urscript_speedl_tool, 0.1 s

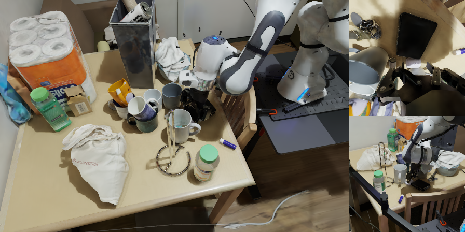R 64 761 551, -17 97 -18, 65 -2 -76, 75. Camera 802, -1 81 59, 100 1 0

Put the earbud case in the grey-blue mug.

speedl(in_tool([0.000, 0.000, 0.000, 0.02, -0.02, -0.02]), a=5)
rq_move(34)
